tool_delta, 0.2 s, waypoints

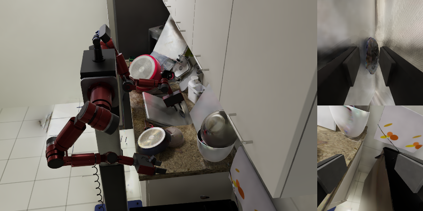R 13 1177 1134, 91 40 14, 27 -29 -92, 77. L 160 1377 1976, 42 91 4, 90 -42 8, 30. Camera 1459, 0 56 83, 100 0 0

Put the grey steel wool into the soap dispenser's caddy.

L500500502500500501498
